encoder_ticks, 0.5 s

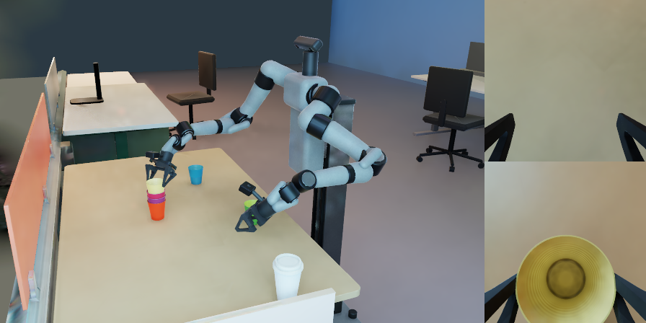R joints -21 21 -19 -88 -1 46 -40, 642 -121 160, 45 45 -77, 71 -71 0, 76. L joints 43 56 45 -128 27 26 -58, 410 340 171, 53 -53 -67, -71 -71 0, 89. Torso joints 699. Base. Camera 818 1576 863, -29 -89 -34, -95 31 0
1809,2283,1834,1047,2036,2576,1587,76,2540,2684,2565,589,2353,2340,1389,89,699,0,0,2048

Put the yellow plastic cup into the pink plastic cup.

1816,2268,1834,1080,2025,2548,1590,90,2540,2684,2565,589,2353,2340,1389,89,699,0,0,2048
